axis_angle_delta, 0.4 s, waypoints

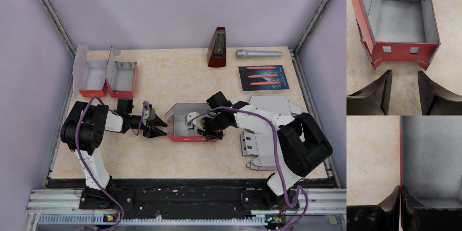R 242 -84 48, 0 53 -85, 100 0 0, 2. L 287 93 39, -1 -98 -21, -100 0 5, 36. Camera -165 19 969, 49 3 -87, 0 -100 -4

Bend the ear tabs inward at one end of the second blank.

right position: 0.0 0.0 0.0; rotation: 0.54 -0.25 -0.80 0.1; gripper: 0.0
left position: 0.7 0.2 0.8; rotation: -0.48 -0.88 -0.04 2.2; gripper: 3.6
